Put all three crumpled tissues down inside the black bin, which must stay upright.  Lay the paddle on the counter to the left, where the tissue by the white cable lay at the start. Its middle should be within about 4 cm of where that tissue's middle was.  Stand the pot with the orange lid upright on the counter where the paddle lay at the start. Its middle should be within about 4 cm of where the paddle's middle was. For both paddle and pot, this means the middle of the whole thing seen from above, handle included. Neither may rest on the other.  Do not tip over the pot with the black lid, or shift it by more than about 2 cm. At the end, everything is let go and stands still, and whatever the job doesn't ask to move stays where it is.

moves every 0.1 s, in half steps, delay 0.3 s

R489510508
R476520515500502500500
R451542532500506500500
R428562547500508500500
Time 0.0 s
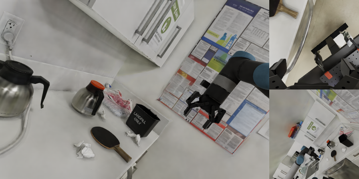C510 R584528405499600500600501494085

R401586565500510498500
R381604577500512498500
R366616584500514498500
R357624590500514498500
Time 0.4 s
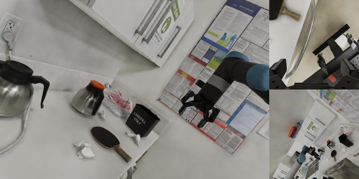C510 R579532409499600500600501492085

R362618587500514498500
R369614581500514498500
R391594567500512498500
R413576554500510498500
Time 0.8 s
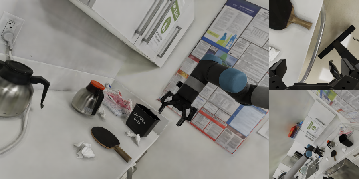C510 R564545419499600500599501487085

R442552536
R464532522
R482518510
R491510504
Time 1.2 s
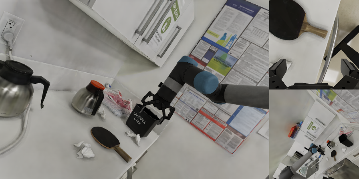C510 R551556428500600500598500482085

R496506501
R498504500
hold
hold
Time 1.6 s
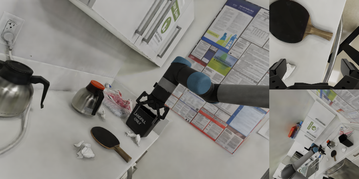C510 R547559430500600500598500481085

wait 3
R490512490
R478524480500502500500
R453552458500506500500
R431576438500510500500
R408604418500514500500
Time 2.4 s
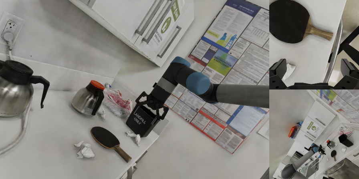C510 R547559429500600500598500480085

R391624402498516500500
R380636391498518500500
R373644385498518500500
R377640386498518500500
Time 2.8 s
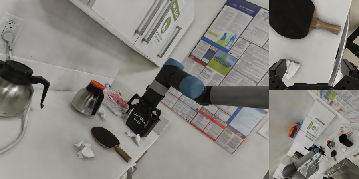C510 R539567424500600500597500477085

R382636389500518500500
R402614407500514500500
R422592424500512500500
R449564447500508500500
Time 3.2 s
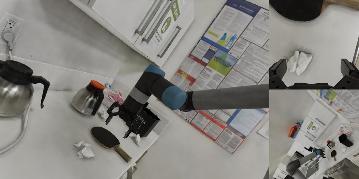C510 R524583411500600500595500470085

R469538467
R484522483
R492510491
R497506496
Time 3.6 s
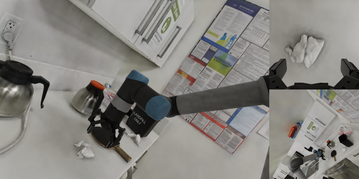C510 R514595401500600500594500465085

hold
hold
hold
hold
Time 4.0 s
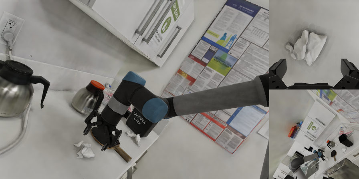C510 R512597400500600500593500464085

hold
R500500502498512500500
R499502506498522500500
R495506515498550498500
R492508522500574498500
R489512529500592498500
R488516533500604500500
R489536529500588500500
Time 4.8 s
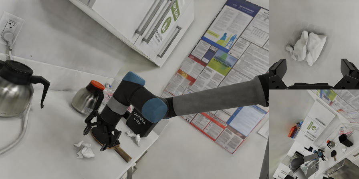C510 R512597400500600500590500455085

R493558524500568500500
R495570517500544500500
R498576511500526500500
R500560508500514500500
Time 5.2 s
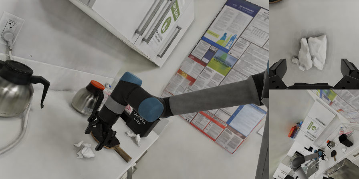C510 R510600403500600500566500425085

R501542504500506500500
R503524504500504500460
R504514501500502500460
R504506501500502500460
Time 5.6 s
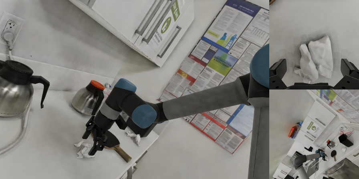C510 R509608405500600500555500417085

R504504501
R504502501498500500460
R502502502498500500471
R502500502500500500481
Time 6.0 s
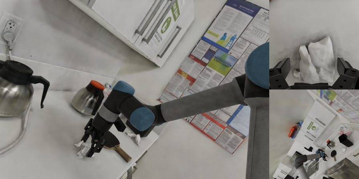C510 R509610405500600500554500416067

R500500500500500500481
R500500500500500500481
hold
hold
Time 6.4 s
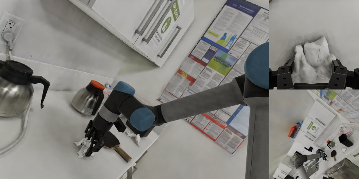C510 R510610405500600500554500416050

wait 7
R500498500
hold
hold
hold
hold
R500480500
R500462500
R511426522500498500490
R519396543500496500490
R542386587500492500490
R562386626500490500490
R576390656500486500490
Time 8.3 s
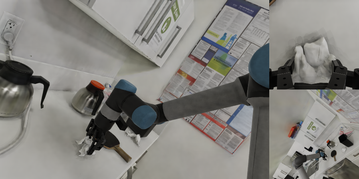C510 R510606406500600500554500416050

R588396676500486500490
R592400686500484500490
R597402689502484502490
R597402691502484502490
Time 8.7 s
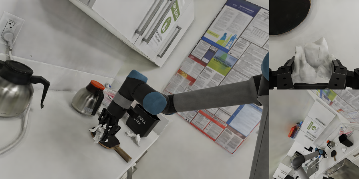C510 R517594418500600499557499418050

R600402692502484502490
R600402692502484500490
R600404692500486500490
R600406692500486500490
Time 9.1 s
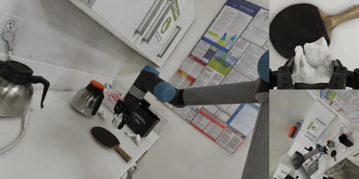C510 R528582441500600499563499422050

R600408692500486500490
R600408692500484500490
R600410692500484500490
R600416694500484500490
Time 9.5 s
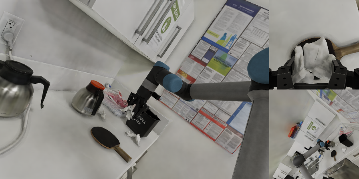C510 R539571463500600500568500426050

R602422696500484500490
R605438699500484500490
R605452701500484500490
R602472694500486500490
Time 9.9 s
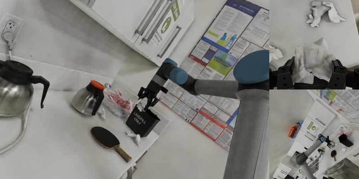C510 R551560487500600500572500431050

R598486684500486500490
R582498653500488500490
R568504625500490500490
R547506584500494500490
